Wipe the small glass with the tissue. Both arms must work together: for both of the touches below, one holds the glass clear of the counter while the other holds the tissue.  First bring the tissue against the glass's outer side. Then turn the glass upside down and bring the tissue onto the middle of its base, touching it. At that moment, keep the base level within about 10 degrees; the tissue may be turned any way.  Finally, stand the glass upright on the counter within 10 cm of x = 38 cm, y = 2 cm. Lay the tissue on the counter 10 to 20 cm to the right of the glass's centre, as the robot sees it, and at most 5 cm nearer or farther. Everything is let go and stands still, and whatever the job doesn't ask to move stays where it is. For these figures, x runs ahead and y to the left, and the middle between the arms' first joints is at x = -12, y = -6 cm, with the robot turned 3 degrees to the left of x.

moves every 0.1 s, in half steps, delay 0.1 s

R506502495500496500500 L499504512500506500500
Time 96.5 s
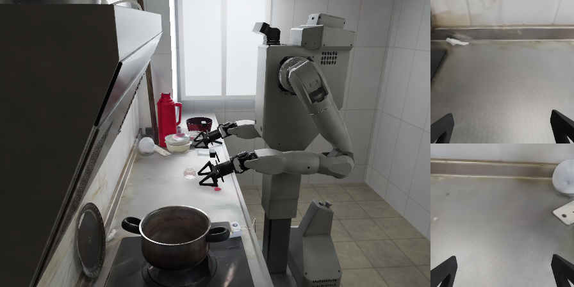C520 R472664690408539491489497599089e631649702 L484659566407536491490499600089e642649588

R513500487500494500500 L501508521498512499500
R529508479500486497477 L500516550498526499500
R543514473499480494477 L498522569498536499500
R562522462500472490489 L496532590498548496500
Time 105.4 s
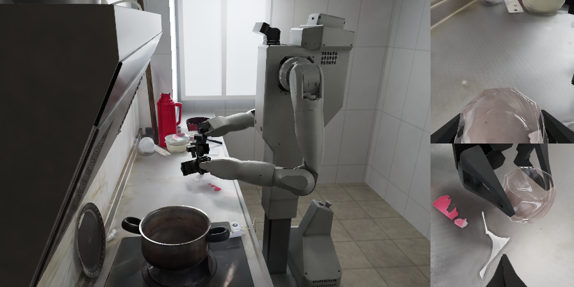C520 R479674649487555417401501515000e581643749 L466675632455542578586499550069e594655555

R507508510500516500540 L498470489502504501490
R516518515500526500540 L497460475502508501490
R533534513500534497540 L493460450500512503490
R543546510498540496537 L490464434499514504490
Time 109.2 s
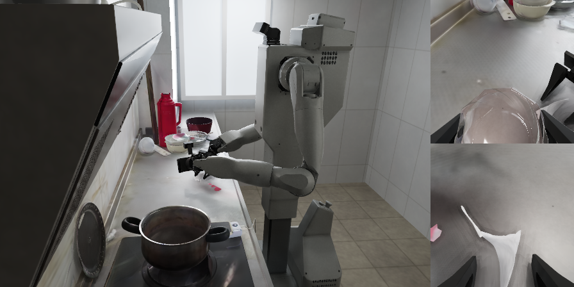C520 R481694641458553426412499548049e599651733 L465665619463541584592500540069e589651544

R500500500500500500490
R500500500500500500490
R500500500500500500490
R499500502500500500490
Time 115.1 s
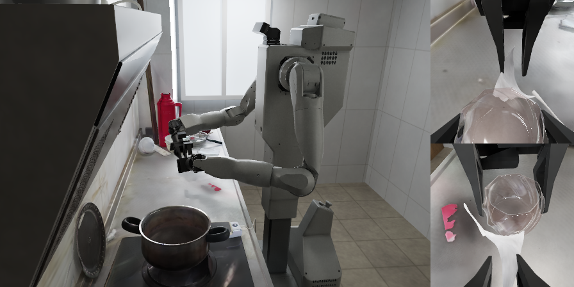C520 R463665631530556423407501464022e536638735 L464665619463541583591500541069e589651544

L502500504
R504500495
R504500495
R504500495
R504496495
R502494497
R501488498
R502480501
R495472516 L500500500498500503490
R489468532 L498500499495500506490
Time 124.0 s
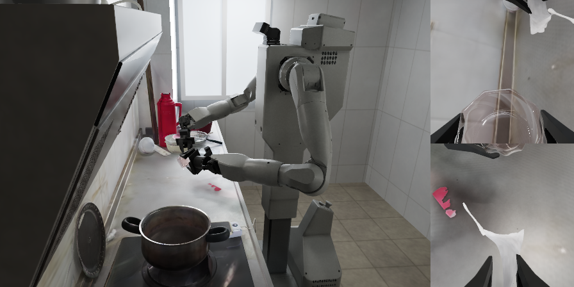C520 R463671652505561421400506498022e546625761 L463660615429524566547586519069e595640523

R504556491491508506500e535536481 L514564495536502429490
R507558488488508506500 L507562498533500430490
R508558489491506506500 L503562500535500428490
R506560492493504502500 L499558504535500431490
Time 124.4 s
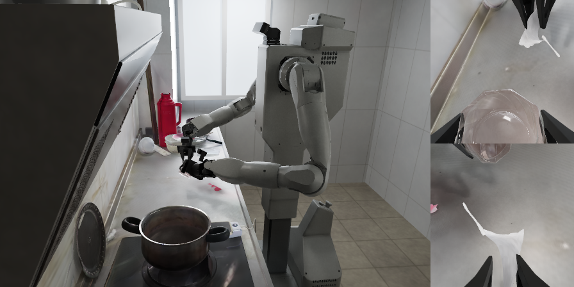C520 R463682651498556417400501503022e551630758 L466674614448540575583542536069e593642527

R502556494 L498556503534500433490
R500546493 L499560504525500451490
R500534493 L498562503517500468490
R499518492 L502556504508502483490
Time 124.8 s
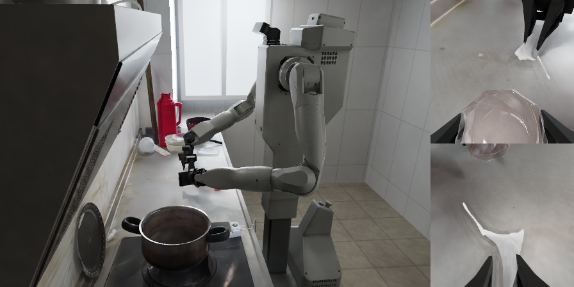C520 R463692651497556417400500504022e553633755 L465684614461541582591503541069e588645532

R500508493 L504548505502502494490
R500502493 L504528505
R499498494 L505518506
R500496493 L506512505
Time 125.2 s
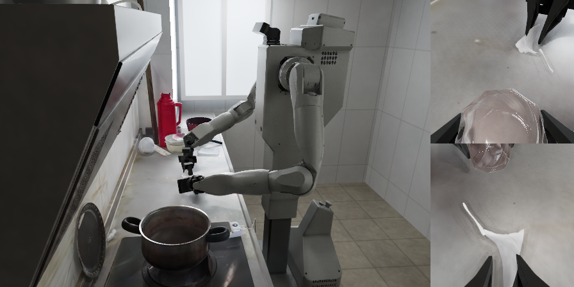C520 R463694651497556417400500504022e553634754 L465690614463541583591500541069e587646535

R500496493 L506510505
R500496493 L506508505
R501496496 L508508503
L506508502
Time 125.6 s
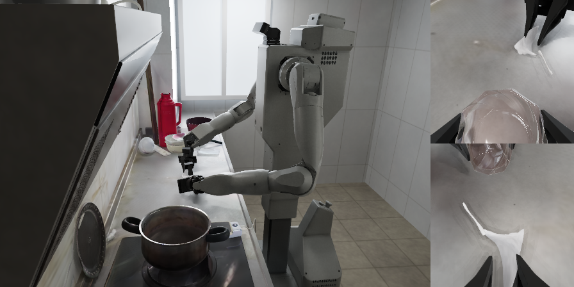C520 R463694651497555417400500504022e553634754 L465690614463541583591500541069e587646535

L504506501
L503506500
L503506500
L503504500
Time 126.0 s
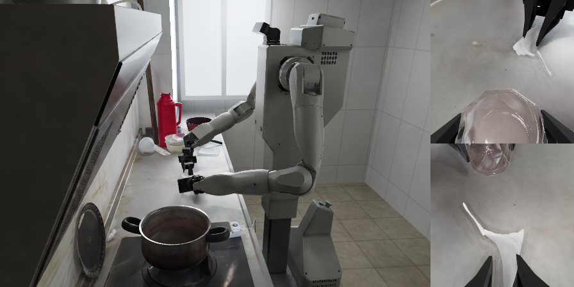C520 R463694651497555417400500504022e553634754 L465690615463540584592500540069e587646535

L501504498
hold
R500500500500502500529 L501502498500500500521
R500500500500500500529 L501502498500500500521
R502502501500500500519 L501500498500500500517
L500496500
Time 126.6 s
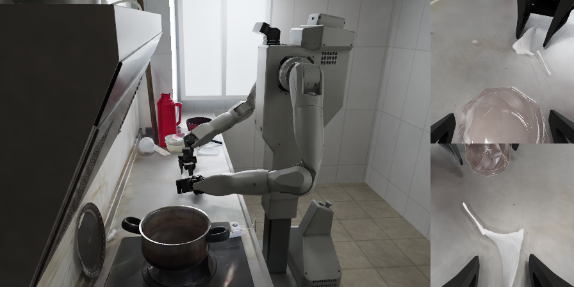C520 R463694651496555417400500504049e553634754 L465690615463541584591500540088e587646535

hold
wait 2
R500496503 L502494494
R501492508 L503492490
R503484520 L511484476
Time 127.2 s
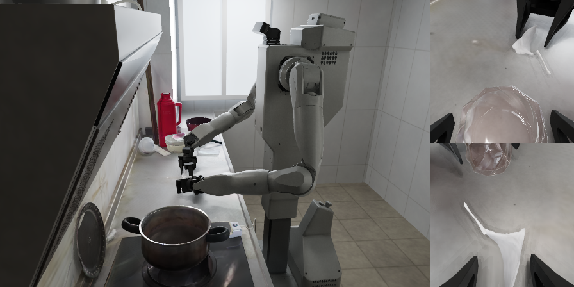C520 R464694650497555416400500504049e553634755 L465690614463541583592501540089e587646533

R500476530 L515478464
R497466543 L522468454
R498460546 L524464448
R502456544 L526458449
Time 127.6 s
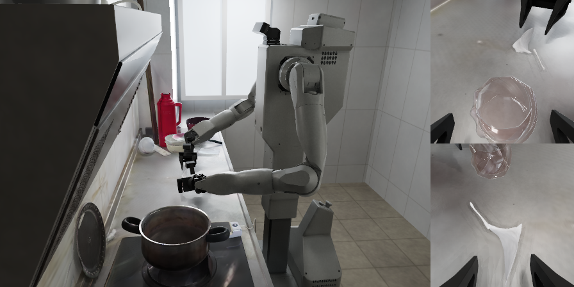C520 R464687657496554416400500504049e554630759 L469683606463540584591501540089e591642528

R502458540 L525458451
R502468527 L521468466
R501476518 L515478477
R503488510 L510490490
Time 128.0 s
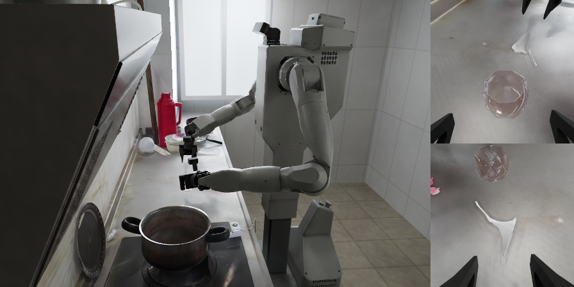C520 R463680662496555416400500505049e555626764 L471676598462541583591501541089e595638521

R504496505 L506498499
hold
hold
hold
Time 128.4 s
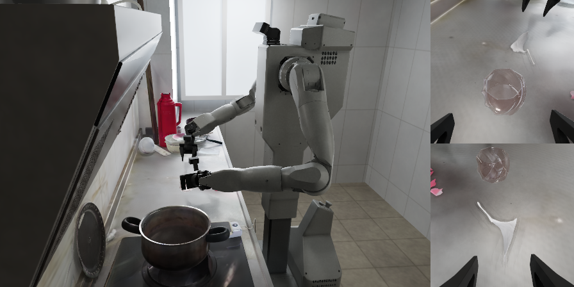C520 R464680662496554416400500504049e556626765 L472676598463541583591501540089e596638520

hold
hold
hold
hold
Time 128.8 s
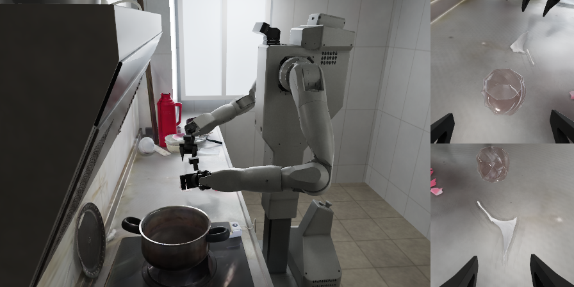C520 R464680663496555416400500504049e556625765 L472676598463541583592501540089e596638520

hold
hold
hold
hold
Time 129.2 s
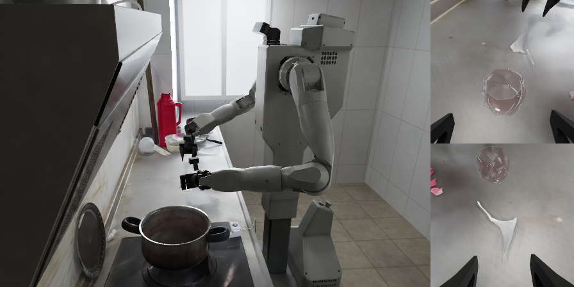C520 R464680663496555416400500504049e556625765 L472676598463541583592501540089e596638520

hold
hold
hold
hold
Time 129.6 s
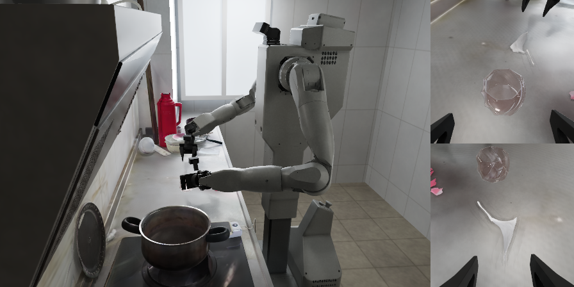C520 R464680663496555416400500504049e556625765 L472676598463541583592501540089e596638520

done
